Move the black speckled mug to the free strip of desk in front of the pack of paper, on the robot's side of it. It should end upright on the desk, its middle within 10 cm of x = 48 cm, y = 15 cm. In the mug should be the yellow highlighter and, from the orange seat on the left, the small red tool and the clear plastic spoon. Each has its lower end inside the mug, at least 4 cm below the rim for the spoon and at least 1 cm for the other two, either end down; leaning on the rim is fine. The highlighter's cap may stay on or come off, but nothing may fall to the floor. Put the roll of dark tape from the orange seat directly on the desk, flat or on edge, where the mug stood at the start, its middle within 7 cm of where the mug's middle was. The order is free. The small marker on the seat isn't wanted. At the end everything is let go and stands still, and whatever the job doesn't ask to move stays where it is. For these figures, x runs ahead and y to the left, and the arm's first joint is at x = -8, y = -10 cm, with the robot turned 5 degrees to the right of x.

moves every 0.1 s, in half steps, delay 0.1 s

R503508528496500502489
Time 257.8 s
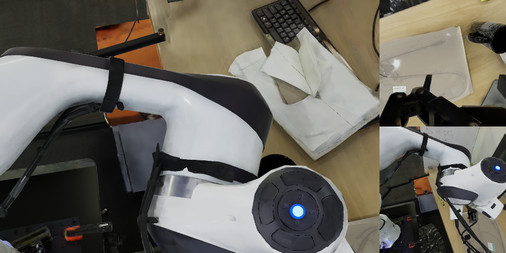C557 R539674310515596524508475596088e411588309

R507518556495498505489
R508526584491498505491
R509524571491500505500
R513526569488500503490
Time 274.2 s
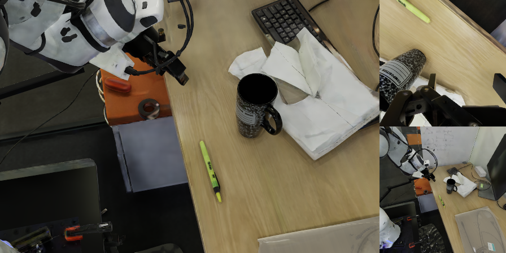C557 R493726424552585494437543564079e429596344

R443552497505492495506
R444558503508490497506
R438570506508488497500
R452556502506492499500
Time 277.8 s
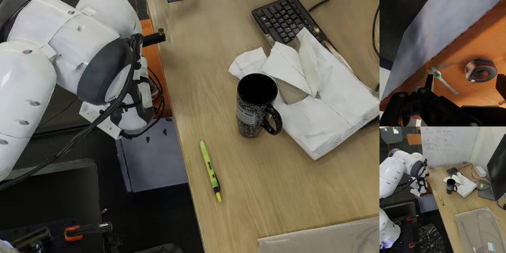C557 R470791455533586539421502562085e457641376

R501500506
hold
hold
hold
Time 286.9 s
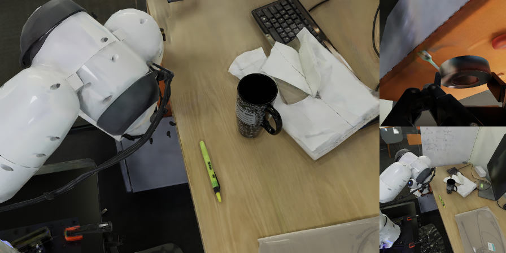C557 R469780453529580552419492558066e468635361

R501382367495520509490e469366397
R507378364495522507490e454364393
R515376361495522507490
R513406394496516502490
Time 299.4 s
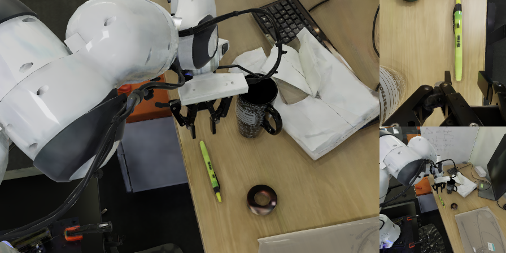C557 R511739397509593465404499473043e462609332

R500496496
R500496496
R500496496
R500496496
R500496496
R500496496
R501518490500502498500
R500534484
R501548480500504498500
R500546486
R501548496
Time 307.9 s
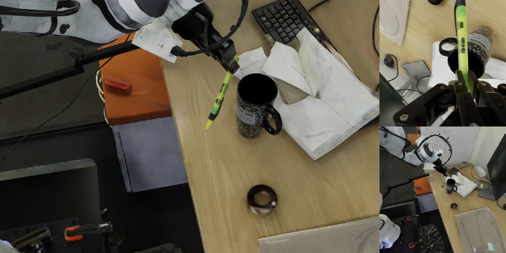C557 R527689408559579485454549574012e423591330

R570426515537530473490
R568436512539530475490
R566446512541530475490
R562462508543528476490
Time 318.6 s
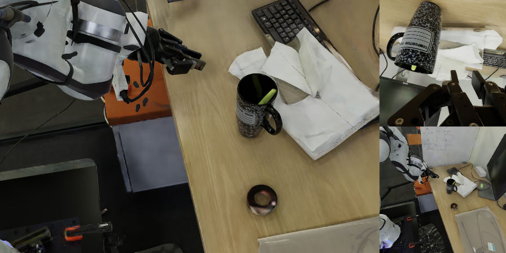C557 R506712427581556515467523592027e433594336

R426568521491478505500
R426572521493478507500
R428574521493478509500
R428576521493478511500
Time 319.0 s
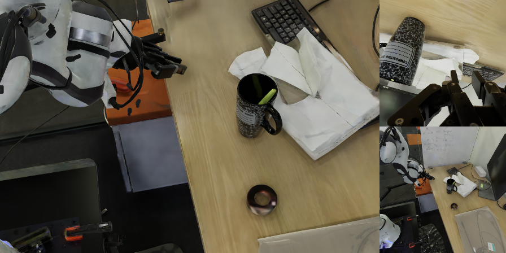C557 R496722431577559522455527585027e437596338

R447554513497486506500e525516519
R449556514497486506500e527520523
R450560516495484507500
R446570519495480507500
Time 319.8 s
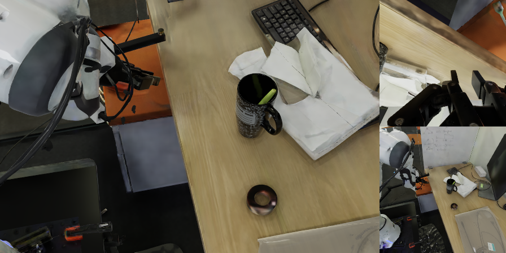C557 R480742436569565532437531571027e449605347

R469598530486474500500
R477592529486476498500
R486594530485476494500
R492598531483474490500
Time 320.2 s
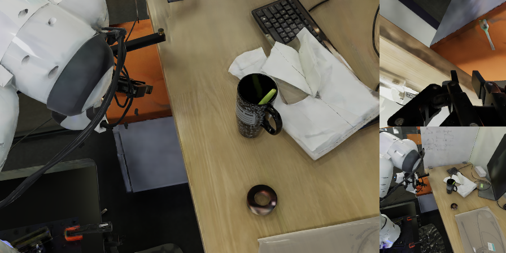C557 R476755439566566537429537561027e456614354

R495586527485476490500
R503590526482476488500
R509592525482474484500
R511578523484478486500
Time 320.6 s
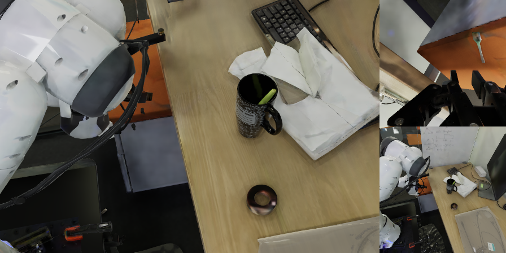C557 R476767442565565539425546548027e461625361

R515582524484478484500
R519586526481476480500
R519574524484478482500
R519580526484478482500
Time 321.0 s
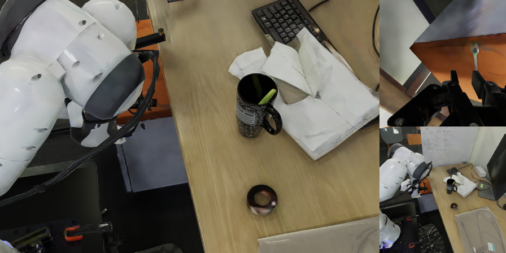C557 R478779445567562542426557535027e463635367

R522584530483476480500
R519570526486480484500
R520568528486480484500
R518562528488482485500
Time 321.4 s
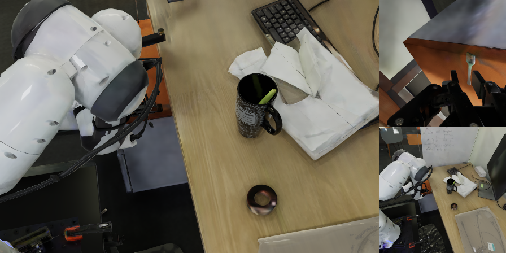C557 R481789448568559544428566522026e463644372

R515548526491486489500e484544530
R513542527493488491500e482538531
R511536527493490493500
R507532527493490495500
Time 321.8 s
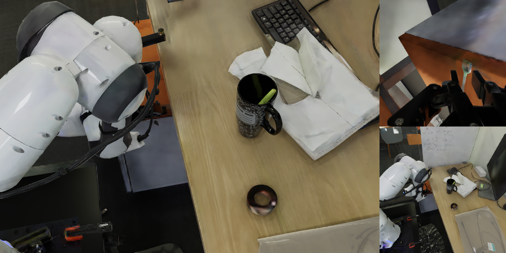C557 R484795451569556546432572515026e461651376

R506526519494492497500
R506524517496494500500
R504520518496496502500
R504518518496496502500e486510514
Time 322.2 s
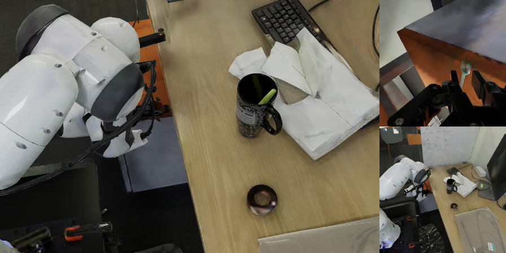C557 R485798453570554547434574512026e460654378

R502518520496496502500e482508516
R502518520496496502500
R500516516497496504500
R499514510497498506500
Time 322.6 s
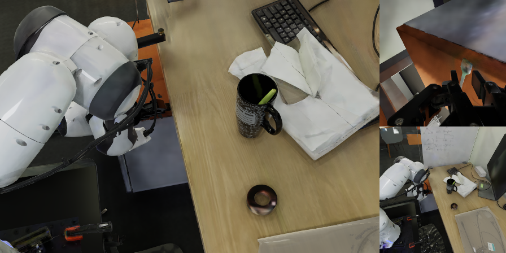C557 R486799456570553548435576510026e458656380

R498512502497500506500
R498510498497500506500
R496510499497500506500
R496510497497500506500
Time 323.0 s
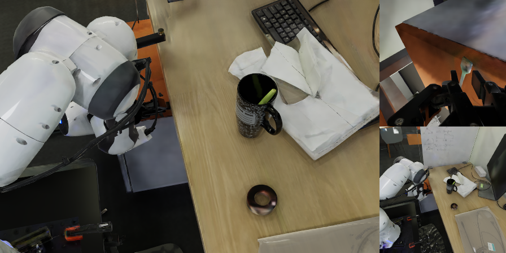C557 R486800457569554548435575510026e458656380

R498508498
R500504498
hold
hold
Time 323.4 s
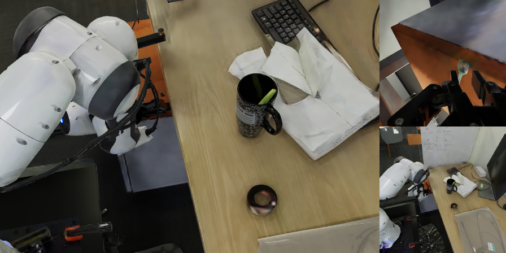C557 R486800457568555548433574509026e458656380

hold
hold
R505506509496498499484
R511510521492494497484
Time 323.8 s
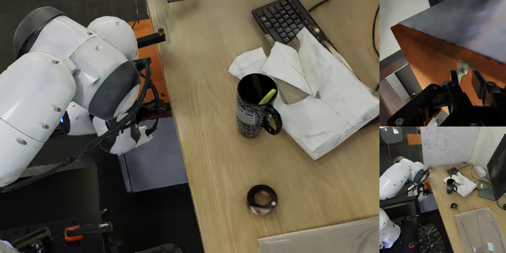C557 R486801457568556548433574508023e458657380

R519516540487488496477
R527522553483484494488
R532524561479478491490
R532526563474476487500e478544521
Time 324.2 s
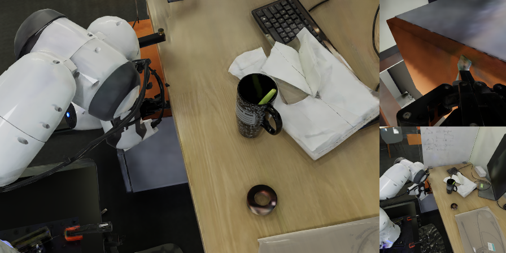C557 R489802463565558549435576497001e457659381

R524522547480482488500e478536519
R520518544482484488500
R517514538484484488500
R518514534482484488500
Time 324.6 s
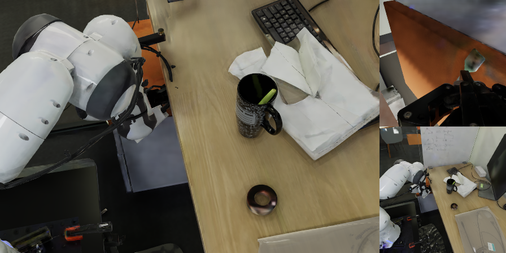C557 R492804470564559549440578483001e455663383

R517512522487490492500
R516516516493494495500
R513520510
R511522509
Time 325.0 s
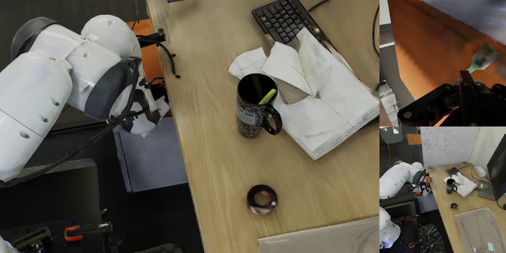C557 R494804474563559549444579477001e454665384

R511522509
R509524507
R507526505
R506524501
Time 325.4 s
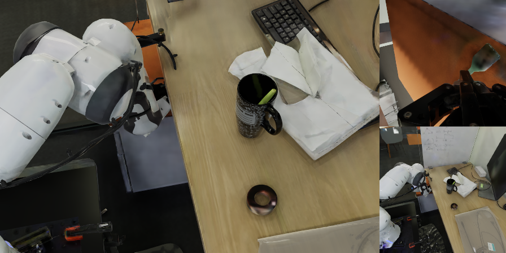C557 R495806475563559550444579477001e454668384

R506518499
R506512497
R503512496
R503512496
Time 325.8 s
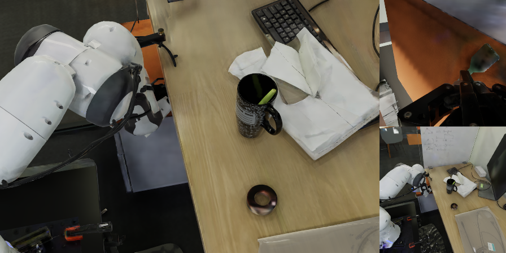C557 R495807475564559550444580477001e454670384

R503512496
R503512494
R501512494
R501512494
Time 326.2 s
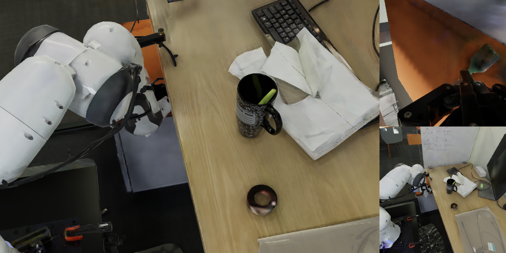C557 R496807476564559550444580477001e454670384

R501512494
R501512494
R499512492
R499512492
R499512492
R498506482
R497502472
R497502462
R496502452
R496502452
R493502446
R491502445
R489502443
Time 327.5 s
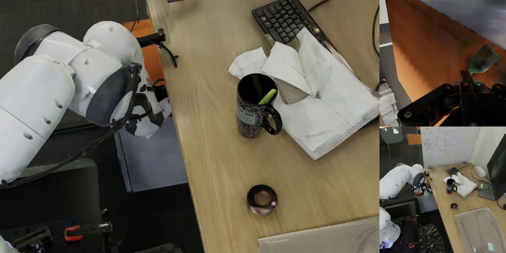C557 R496807474564559550445580476001e454669384

R489502443
R487502443
R487502441e500466498
R487502445e498468500
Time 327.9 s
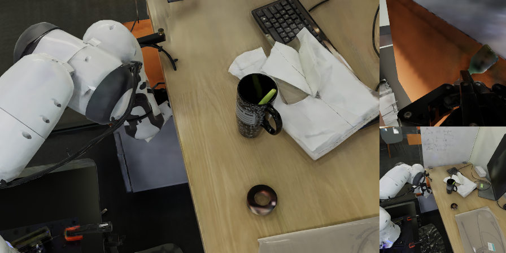C557 R496807471564558549445580476000e454667384

R486502451
R485502460
R483502464
R484502468
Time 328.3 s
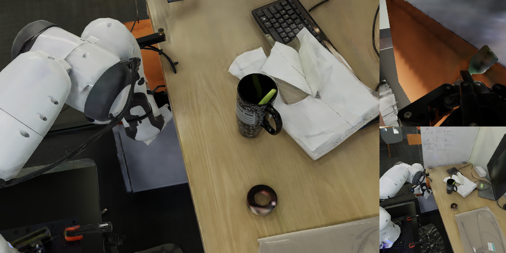C557 R497807469565559549445580476001e453666385

R484502468
R484502468
R484502468
R484502468
R484502468
R484502468
R484502470
R484502470
R484502470
R484502470
R489494479
R495488489
R495484489
R495480489
R495480489
R495480489
R495480489
R495480489
R495480489
R495482493
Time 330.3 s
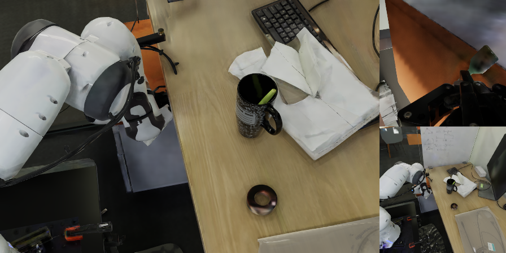C557 R496807467564560549444579476001e453665384

R496482499
R498486502
R500492504
hold
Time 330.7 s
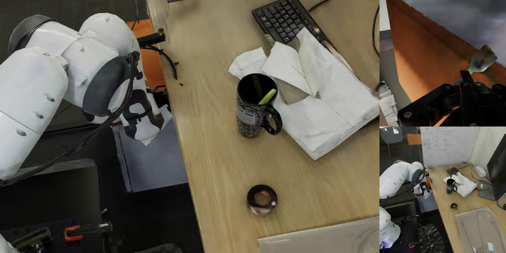C557 R496804467564560549444579476001e453662384

hold
R500504502
R500504502
R500504502
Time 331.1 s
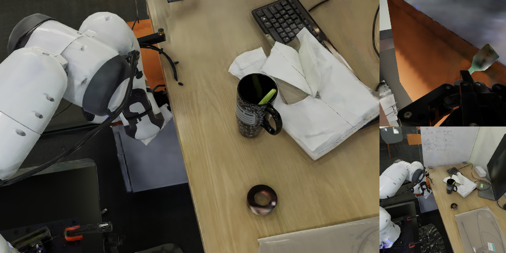C557 R496804467563560549444579476001e453662384

R500504502
R500504502
R500504502
R500504502
R500504502
R490500483508508501500
R479494462517516504500
R469492443523520505500
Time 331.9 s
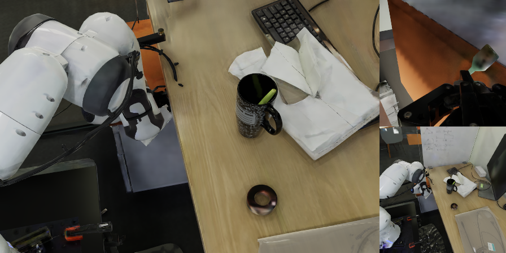C557 R495804466565558549443580481001e453662384

R464486436523520507500
R466478440521518505500
R478472456515512504500
R485468464512510502500e486458502
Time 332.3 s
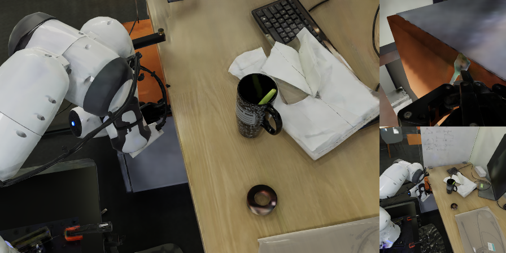C557 R490806458568555549439579495001e454661384

R490468469510510503500e484460504
R490470471510508503500
R491474473510508501500
R489476475508506499500
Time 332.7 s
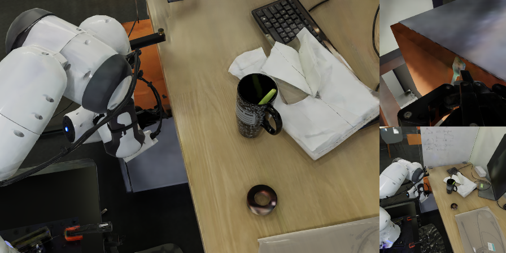C557 R489804454569554549437578503001e454658384

R489476477508506499500
R487478479508504499500
R488476483506504499500e473472511
R492478487e473474509
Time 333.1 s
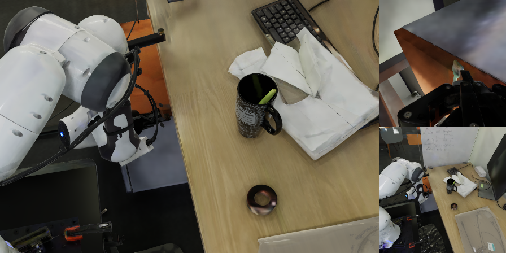C557 R487804451570552549437577508001e453657384

R495478493
R503478494500500498540
R505480495500500496540
R507480493500502496539
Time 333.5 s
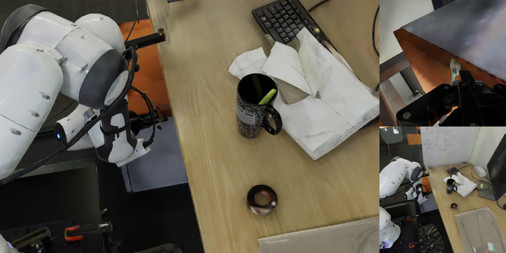C557 R486804451570552549436576509013e452656384

R507482493500500496529
R505484495500500496520
R503488496498502498511
R500492496
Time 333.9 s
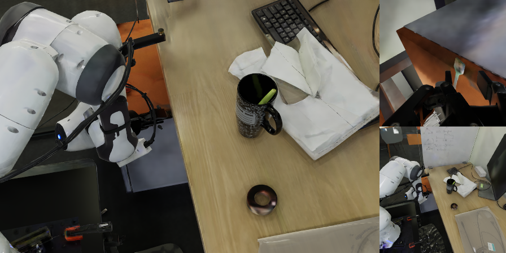C557 R487801450570551550437577509043e451655385

R500498496
R500504498
R502506498
R502506498
